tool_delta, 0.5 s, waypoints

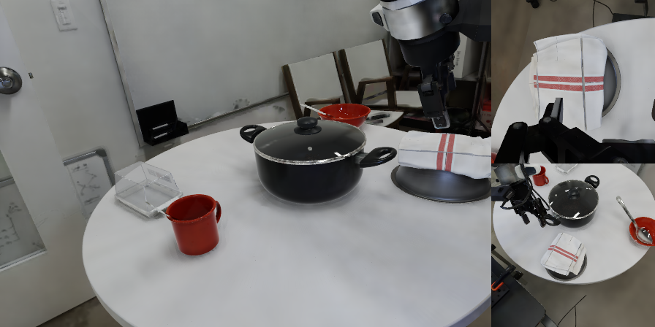R 318 197 553, 43 88 23, -47 43 -77, 85. Camera 398, -5 42 90, 99 12 0

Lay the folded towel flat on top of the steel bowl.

R499500502500500500500
